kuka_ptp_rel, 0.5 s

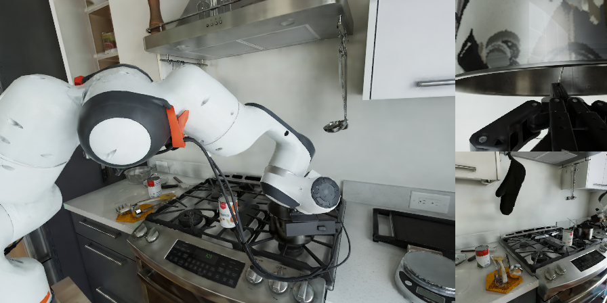R joints -60 45 34 -97 58 137 -121, 702 -250 154, 66 55 -51, -63 78 1, 2. Camera -3 -559 546, 75 61 -24, 62 -78 -7

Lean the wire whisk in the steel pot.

PTP_REL {A1 -0.04, A2 0.62, A3 -0.18, A4 0.03, A5 0.14, A6 0.11, A7 -0.71}
GRIP(0.0)
